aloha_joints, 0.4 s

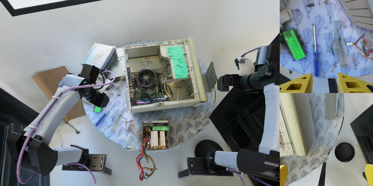R joints -13 78 97 -83 -7 -11, 279 -351 310, 46 3 -89, 2 -100 -2, 93. L joints -15 76 69 -66 7 15, 261 221 183, 24 -19 -95, -51 -86 4, 25. Camera -100 18 861, 52 3 -85, 3 -100 -1
[-0.257, 1.335, 1.198, -1.151, 0.124, 0.260, 0.27, -0.221, 1.360, 1.694, -1.445, -0.122, -0.200, 1.00]

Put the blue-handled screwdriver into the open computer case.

[-0.197, 1.295, 0.995, -1.033, 0.106, 0.308, 0.28, -0.221, 1.360, 1.694, -1.445, -0.122, -0.200, 1.00]
